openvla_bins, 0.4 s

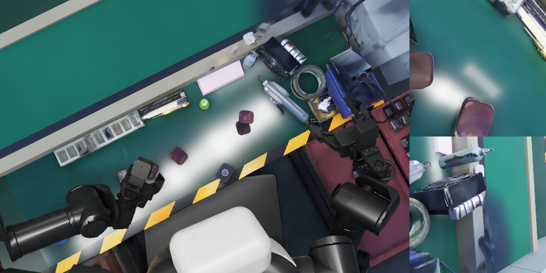R 326 -90 1220, -30 -72 62, 93 -37 2, 92. L -168 107 1394, 18 -34 92, 91 41 -2, 54. Camera 1422, 0 -5 -100

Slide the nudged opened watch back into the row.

128 128 128 128 128 128 255 131 126 112 128 128 128 150
